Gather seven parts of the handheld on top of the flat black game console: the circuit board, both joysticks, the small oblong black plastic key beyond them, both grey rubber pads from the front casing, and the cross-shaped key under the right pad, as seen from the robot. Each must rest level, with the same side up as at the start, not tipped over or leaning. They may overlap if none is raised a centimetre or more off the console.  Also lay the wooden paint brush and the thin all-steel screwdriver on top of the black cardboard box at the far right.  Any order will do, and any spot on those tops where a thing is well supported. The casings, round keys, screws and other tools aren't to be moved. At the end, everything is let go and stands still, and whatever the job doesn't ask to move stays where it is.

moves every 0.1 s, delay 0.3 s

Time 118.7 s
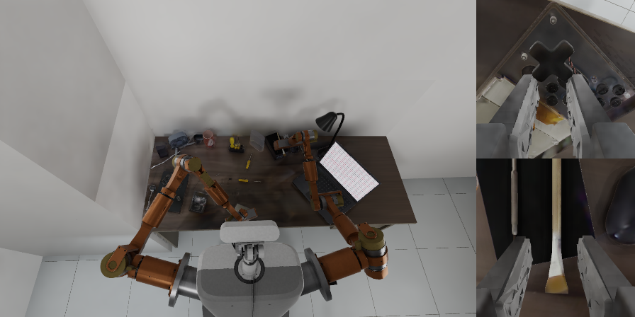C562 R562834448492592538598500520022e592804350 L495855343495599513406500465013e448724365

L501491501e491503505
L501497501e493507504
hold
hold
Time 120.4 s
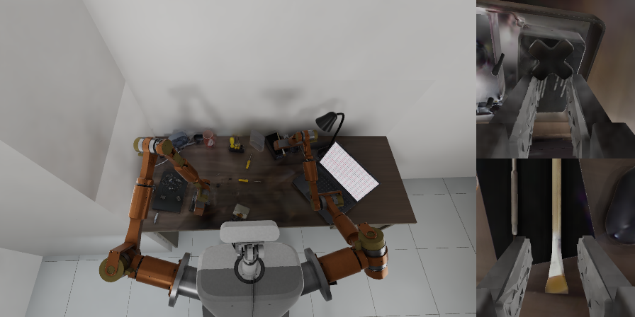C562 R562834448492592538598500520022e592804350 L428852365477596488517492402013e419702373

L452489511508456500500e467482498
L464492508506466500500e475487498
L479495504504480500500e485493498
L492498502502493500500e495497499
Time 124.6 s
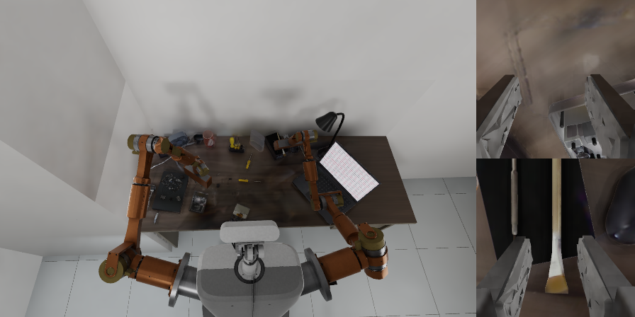C562 R562834448492592538598500520022e592804350 L443852397494600499581505442031e423702372

L503501498
hold
hold
hold
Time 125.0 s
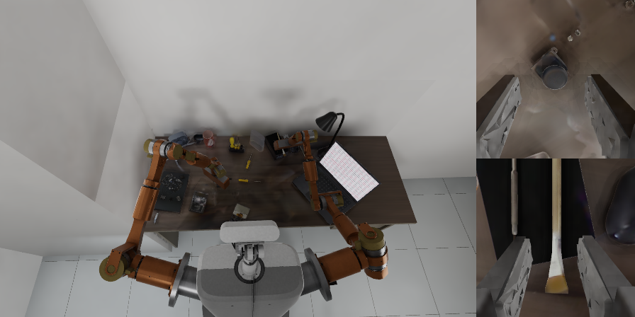C562 R562834448492592538598500520022e592804350 L463855397500600500578500437031e432709371

L501506500
L501512500
L501512500500499500500
L501509500
L501508500
L500505499500500500495
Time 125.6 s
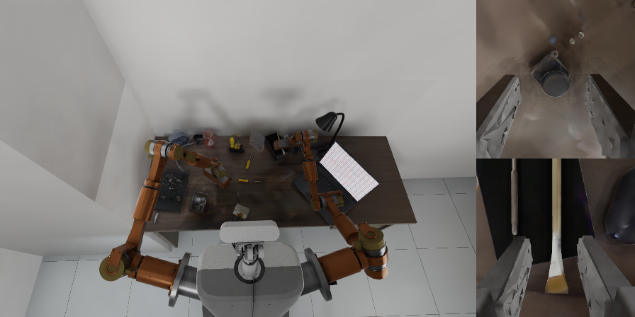C562 R562834448492592538598500520022e592804350 L463858397499600500578500437031e432711372

L500501500500500500495
L500500500500500500495
L500500500500500500495
L500500500500500500495
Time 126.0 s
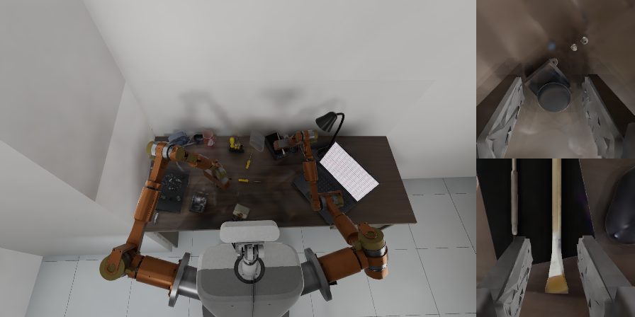C562 R562834448492592538598500520022e592804350 L463860397499600500578500438027e433714372

L500500500500500500495
L500500500500500500495
L501500500500500500495
L500500500500500500495
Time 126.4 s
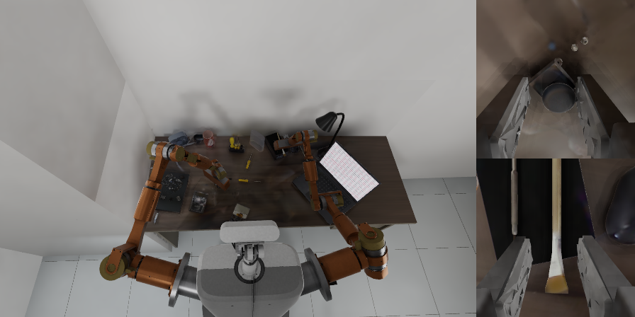C562 R562834448492592538598500520022e592804350 L463860397500600500578500438021e433714372

L500500500500500500495
L500500500500500500495
L500500500500500500495
L500500500500500500495
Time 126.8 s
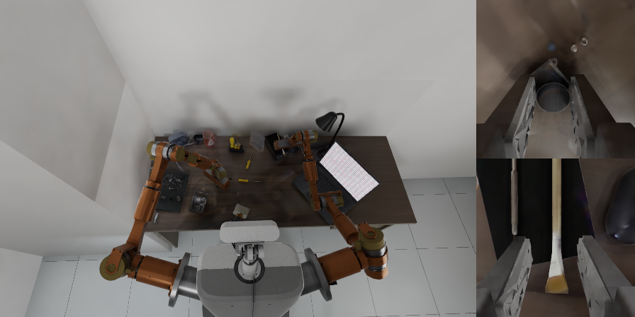C562 R562834448492592538598500520022e592804350 L464860397500600500578500438014e433714372

L500500500500500500495
L500494500500500500509
L500488500
L500485501
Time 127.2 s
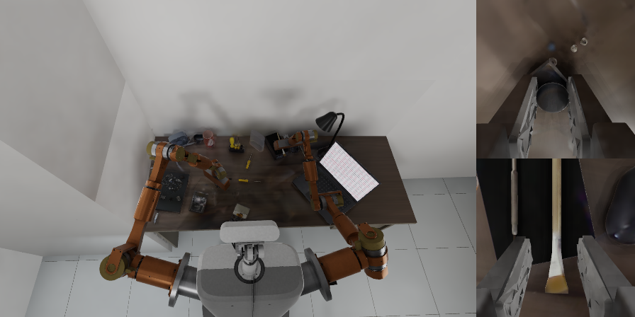C562 R562834448492592538598500520022e592804350 L464860397500600500578500438013e433713372

L500485500
L500486500
L500486501
L501486501
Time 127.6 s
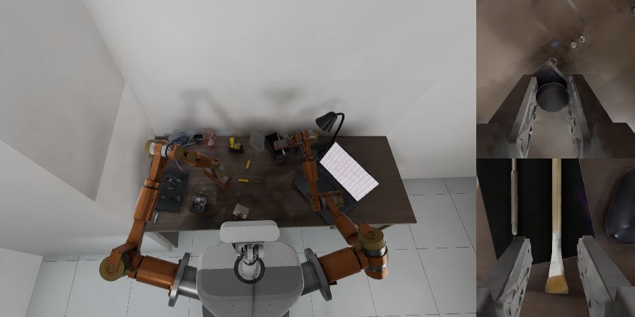C562 R562834448492592538598500520022e592804350 L463855398499600500578501438013e432709371

L501485500
L500491500
L500497501
hold
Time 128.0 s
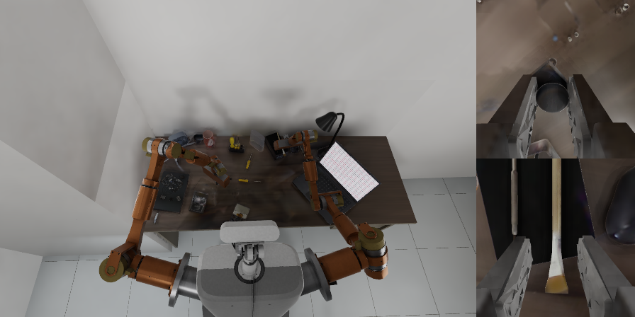C562 R562834448492592538598500520022e592804350 L464850398499600500578501438013e431705371

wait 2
L488500502500498500500e495498502
L456501508500494502500e484492504
L417500513501488504500e472486506
L389497510502482505500e461480506
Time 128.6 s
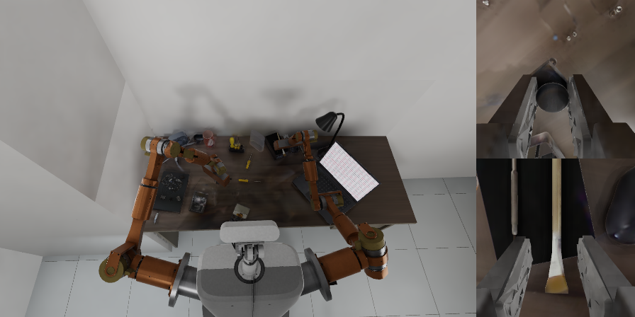C562 R562834448492592538598500520022e592804350 L463848398500600500579501438013e430703371

L377494498502479506500e455479505
L377491484501477505500e452479503
L392490474501478503500e455481501
L418491472501481503500e463486499
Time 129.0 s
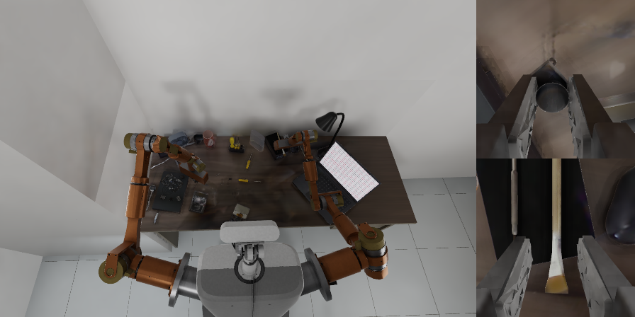C562 R562834448492592538598500520022e592804350 L425848400493600501589507455013e418697372

L453494480500488502500e477491499
L483497492500496500500e491496499
L497499499
hold
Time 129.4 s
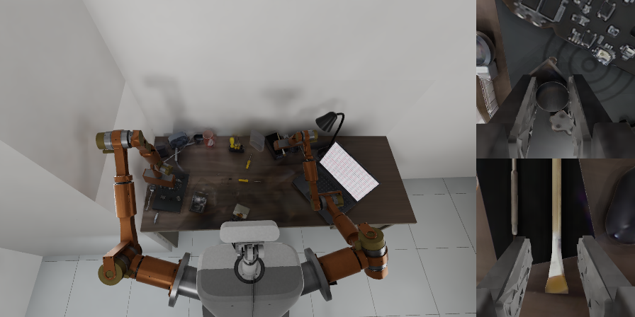C562 R562834448492592538598500520022e592804350 L385845388487599498598512483013e401691373

hold
hold
L500506500
L500512500
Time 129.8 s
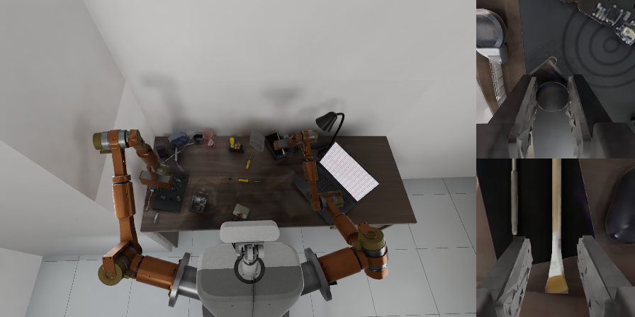C562 R562834448492592538598500520022e592804350 L383844387488599498598512484013e400690373

L500514500
L500514499
L500510500
L499507500
L500504500500500500518
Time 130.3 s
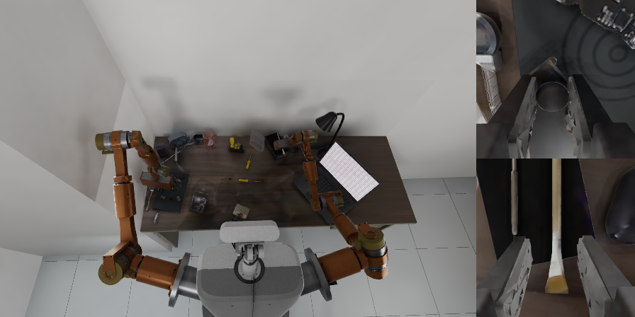C562 R562834448492592538598500520022e592804350 L383849387488599499598512485013e400694374

L500501500500500500518
L500500500500500500505
hold
hold
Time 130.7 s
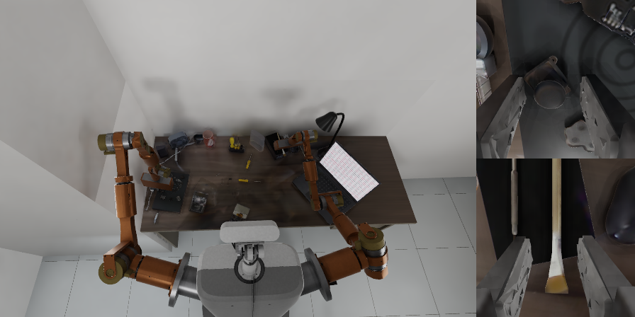C562 R562834448492592538598500520022e592804350 L383851387488599498598512485031e400696375

hold
L500494500
L500488500
L501486501e492485495
L500486500e492486495
L500485500
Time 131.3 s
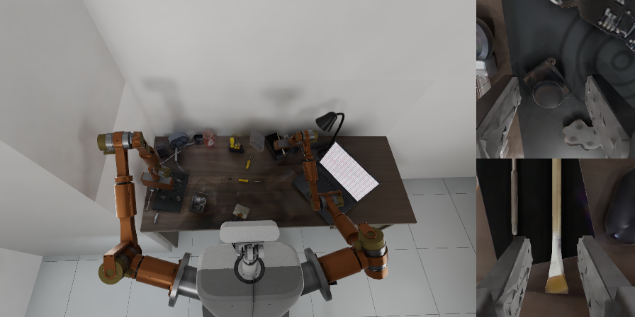C562 R562834448492592538598500520022e592804350 L383850388488599499598512485031e400695374

L500485500
L500485500
L500488501
L500495501
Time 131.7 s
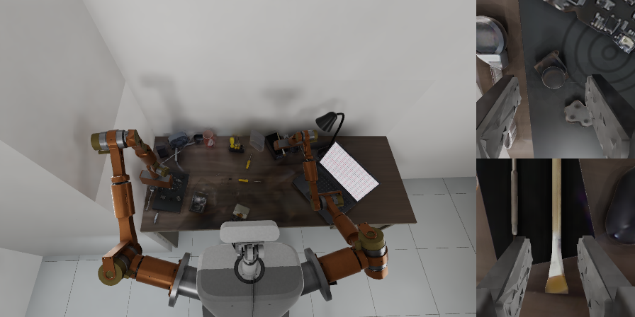C562 R562834448492592538598500520022e592804350 L383844388488599499598512484031e398689372

hold
hold
hold
L503501505e505501501
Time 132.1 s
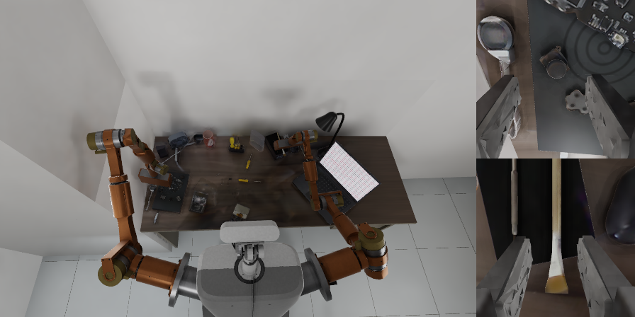C562 R562834448492592538598500520022e592804350 L383840388488599499598512485031e398686371

L513503518501501502500e514507502
L529507534503502503500e526514504
L548511544503504502500e536521505
L569516547503504501500e544528504
L589519542503504499500e547533502
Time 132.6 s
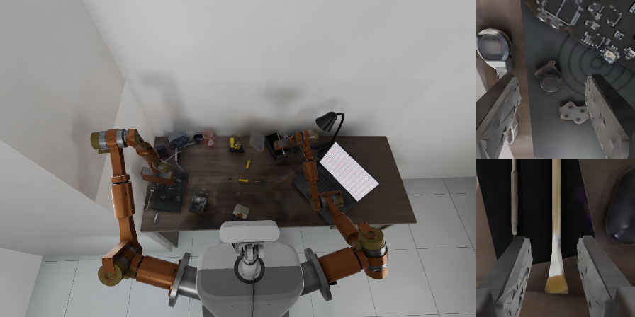C562 R562834448492592538598500520022e592804350 L387841393486599500598514485031e402688371

L606521528501504497500e550538499
L614520516500502495500e548539495
L618520498498501494500e547540492
L611518485497500493500e541537490
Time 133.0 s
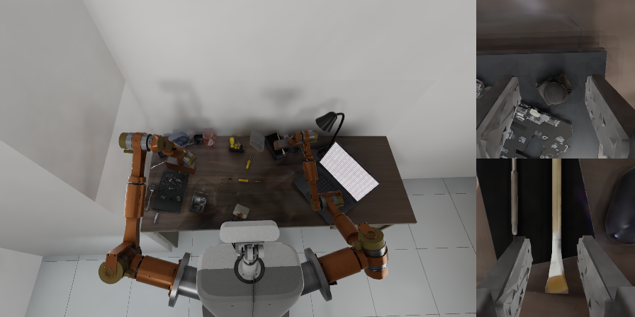C562 R562834448492592538598500520022e592804350 L424848415487599506597514479031e422702373

L595514477496499493500e534532489
L570509477496499495500e525525491
L542505485497500497500e514515494
L516503494e505507498
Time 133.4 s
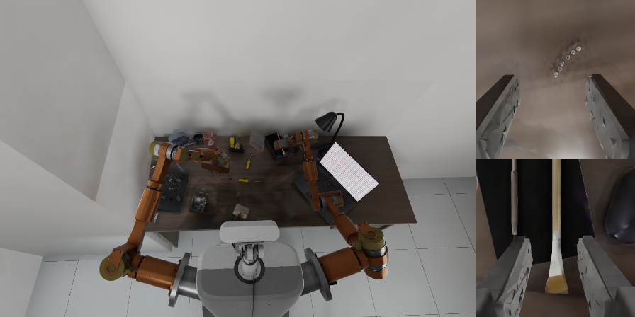C562 R562834448492592538598500520022e592804350 L466854413495600503598505479031e437715370

L503501498
hold
hold
hold
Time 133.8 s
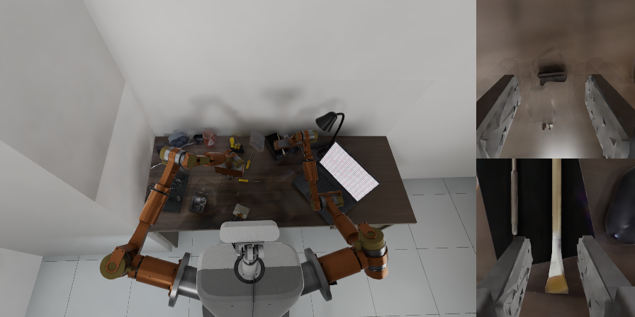C562 R562834448492592538598500520022e592804350 L482856408500600500598500480031e444721368

L500505501500493500500
L500509502500486500500
L499511501500485500500
L500512501500485500500e492514505
L500510500500492500500e487514507
L499508500
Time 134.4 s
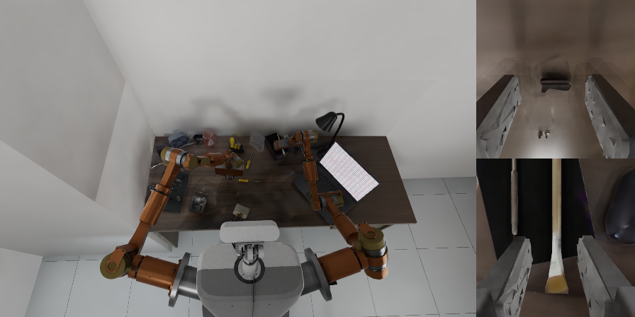C562 R562834448492592538598500520022e592804350 L481858409500600500600500493031e444723368

L500505499500500500495
L500501500500499500495
L500500500500499500495
L500500500500500500495
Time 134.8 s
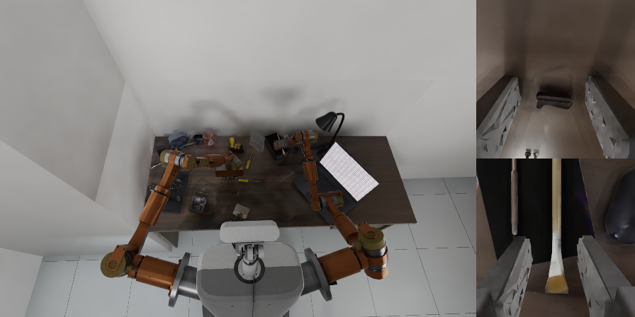C562 R562834448492592538598500520022e592804350 L481862409500600500600500503030e442727369

L500500500500500500495e496502502
L499500500500500500495
L499501500500500500495
L500500500500500500495
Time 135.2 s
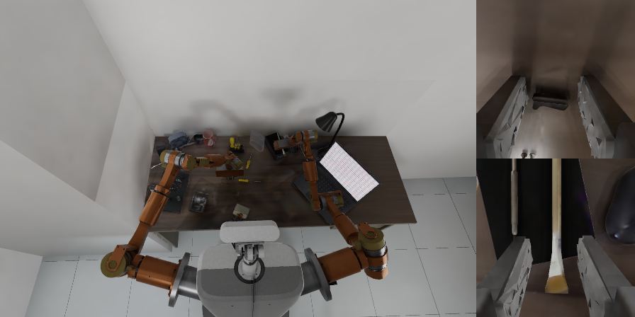C562 R562834448492592538598500520022e592804350 L482862409500600500600500503022e441727369

L500500500500500500495
L500500500500500500495
L500500500500500500495
L500500500500500500495
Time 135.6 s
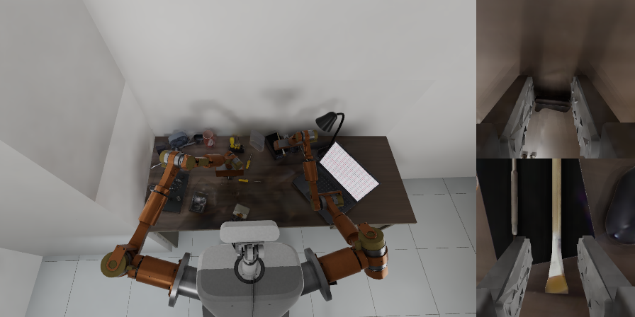C562 R562834448492592538598500520022e592804350 L482862410500600501600500503016e441728370

L500500500500500500495
L500494500500500500509
L500488500
L501485501
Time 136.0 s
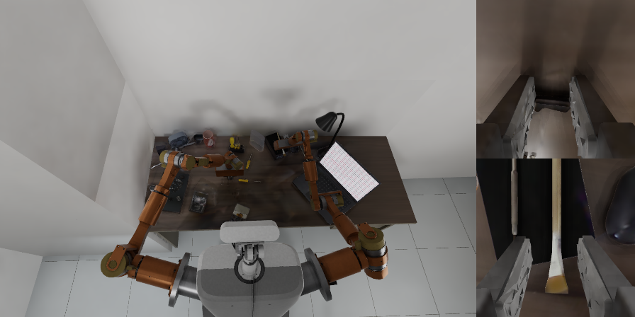C562 R562834448492592538598500520022e592804350 L482862410500600501600500503016e441727370

L501485501e492490503
L500485501e490490504
L500485500
L501485501
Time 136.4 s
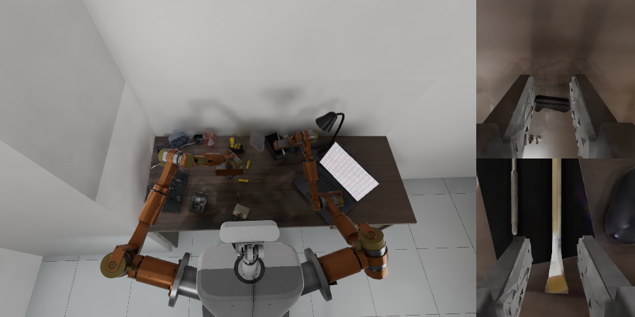C562 R562834448492592538598500520022e592804350 L482857409500600500600500504016e440723370

L500485501
L500490500
L500497500
hold
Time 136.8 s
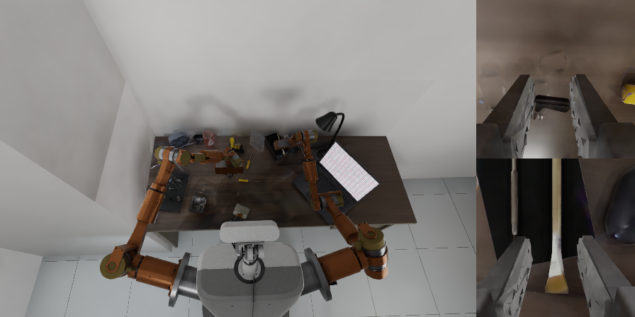C562 R562834448492592538598500520022e592804350 L481852409500600500600500503016e438720371

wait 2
L494500501500499500500e497498501
L478502503500494501500e491493503
L455503504501488502500e483485505
L437502502502483502500e476477507
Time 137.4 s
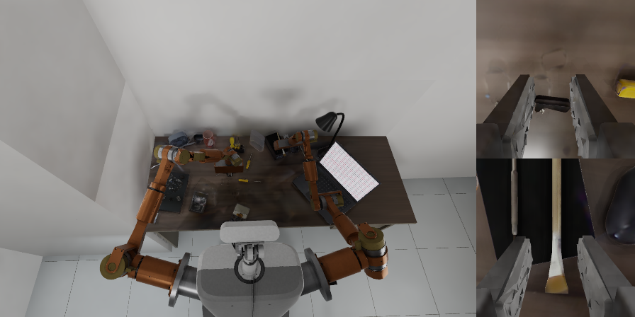C562 R562834448492592538598500520022e592804350 L481850409499600500600501503016e436717371

L422500497501478502500e469472507
L416499489500475501500e465471506
L412496479500472500500e462470504
L418493471500471500500e462470502
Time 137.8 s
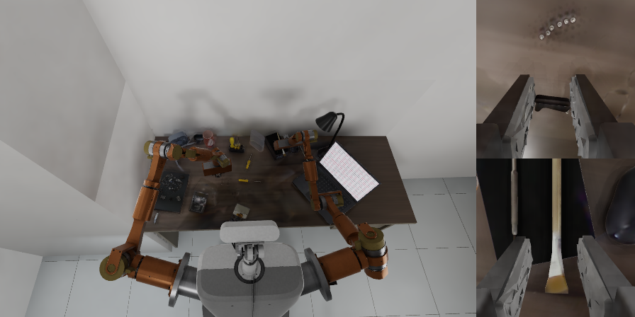C562 R562834448492592538598500520022e592804350 L460852409497600501597503524016e429710373

L430491466499473499500e464474500
L445491465499476498500e468479499
L462492471499481498500e476484498
L479495482499489499500e485491499
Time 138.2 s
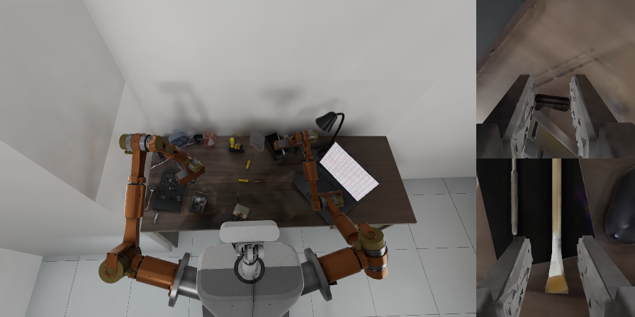C562 R562834448492592538598500520022e592804350 L424850397496600499579504561016e414699374

L492498494500496500500e494497499
hold
hold
hold
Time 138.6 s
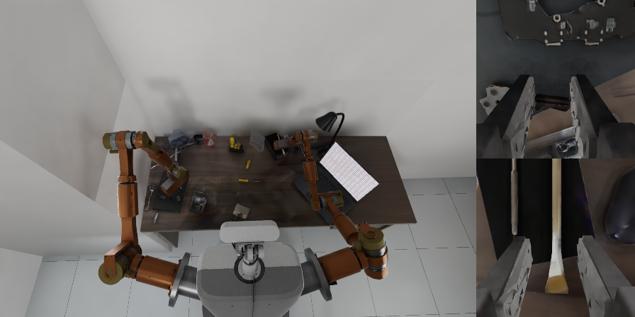C562 R562834448492592538598500520022e592804350 L411848386498600496563504578016e405693373

hold
L500506499
L501512499
L500514499
L500510500
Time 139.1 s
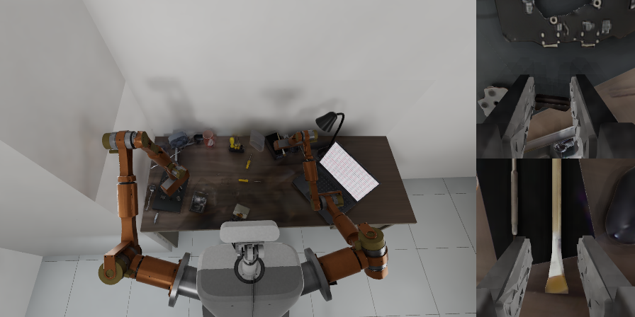C562 R562834448492592538598500520022e592804350 L411848387499600497563503578016e405694373

L500507499
L500504500500500500515
L500501500500500500515
hold
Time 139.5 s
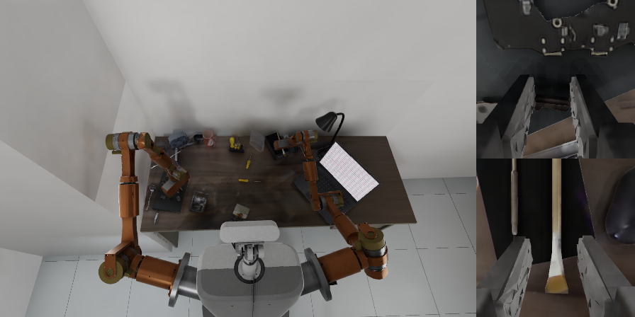C562 R562834448492592538598500520022e592804350 L410853386498600497562504578016e406697374

hold
hold
hold
L500494500
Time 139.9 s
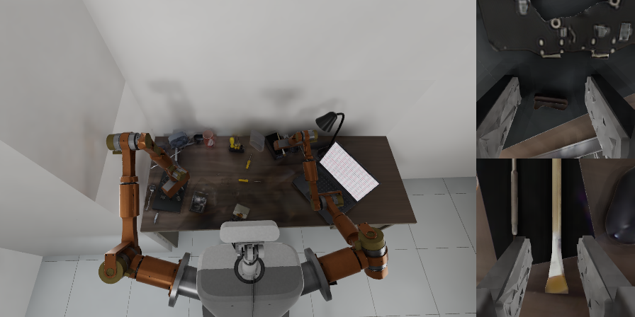C562 R562834448492592538598500520022e592804350 L410853386498600497563503578031e406697375

L500488500
L500486500
L500486500
L500486500
L500486500
L500485501
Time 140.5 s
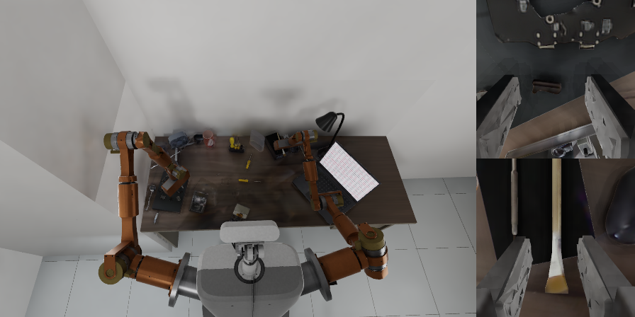C562 R562834448492592538598500520022e592804350 L411849387499600497563503578031e405694373

L500488501e492490496
L500489500
L500487500
L500485501
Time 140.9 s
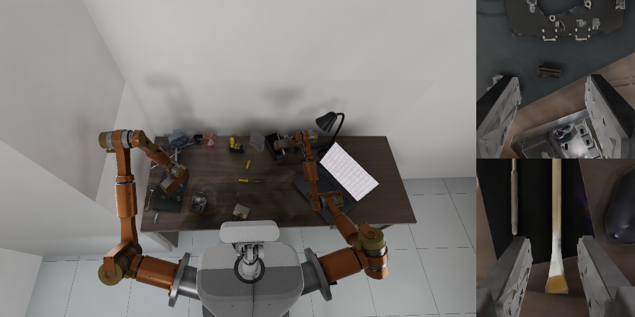C562 R562834448492592538598500520022e592804350 L410842387498600498562503578031e403688371

L500485500
L500486500
L500486501
L500485501
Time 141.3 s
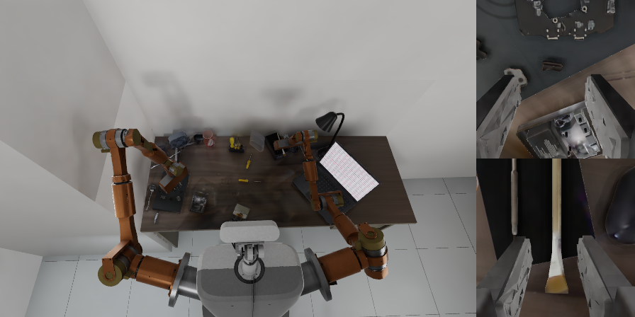C562 R562834448492592538598500520022e592804350 L410837387498600497562503578031e401684369

L500488500
L500495500
hold
hold
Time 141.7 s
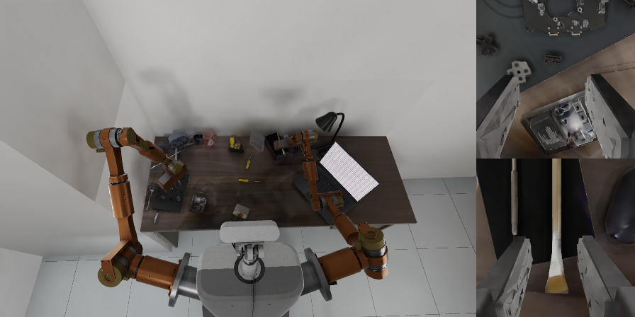C562 R562834448492592538598500520022e592804350 L410832387498600497563503578031e399679367

hold
hold
hold
hold
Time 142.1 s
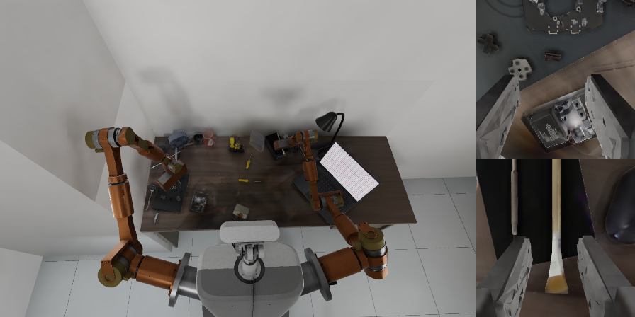C562 R562834448492592538598500520022e592804350 L411831387498600498563503578031e399678367

hold
hold
hold
hold
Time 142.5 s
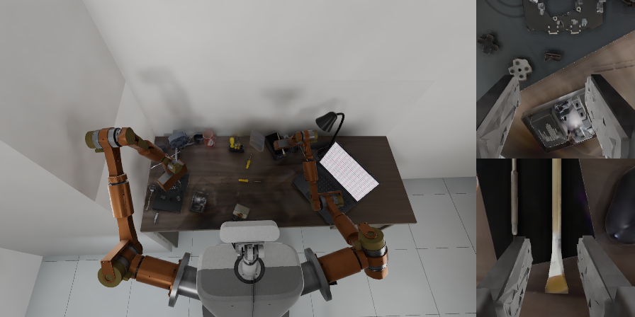C562 R562834448492592538598500520022e592804350 L411831387498600498563503578031e399678367

hold
hold
hold
hold
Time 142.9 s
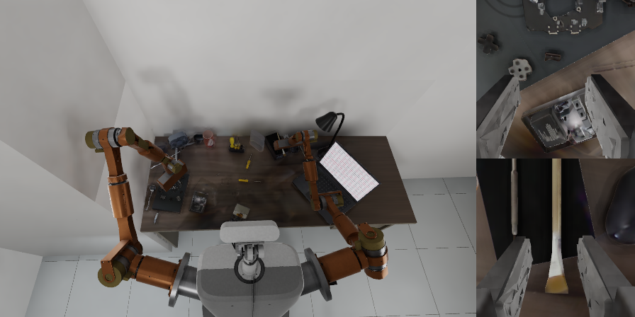C562 R562834448492592538598500520022e592804350 L411831387498600498563503578031e399678367

done
